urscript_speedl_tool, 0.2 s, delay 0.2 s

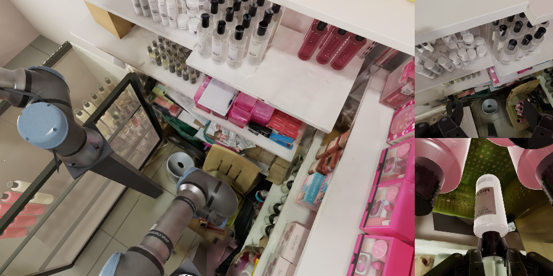R 171 1411 130, 68 72 -13, 18 1 98, 28. L -211 343 537, 35 89 29, 65 -1 -76, 88. Camera 645, 0 93 37, 100 0 0

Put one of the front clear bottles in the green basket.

speedl(in_tool([-0.004, 0.001, 0.001, 0.00, 0.00, 0.00]), a=5) # right
rq_move(128) # right
speedl(in_tool([0.000, 0.000, 0.000, 0.00, 0.00, 0.00]), a=5) # left
rq_move(0) # left
